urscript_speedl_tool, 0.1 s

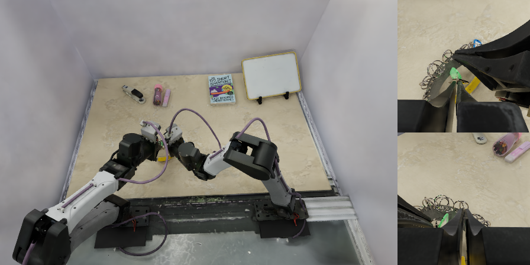R -147 787 442, -65 11 76, 76 -1 65, 2. L -172 772 402, 40 50 77, 90 -5 -43, 2. Camera 879, -1 86 52, 100 1 0

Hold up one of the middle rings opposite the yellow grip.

speedl(in_tool([0.000, 0.000, 0.000, 0.00, 0.00, 0.00]), a=5) # right
rq_move(255) # right
speedl(in_tool([-0.001, -0.016, 0.016, 0.00, 0.00, 0.00]), a=5) # left
rq_move(255) # left
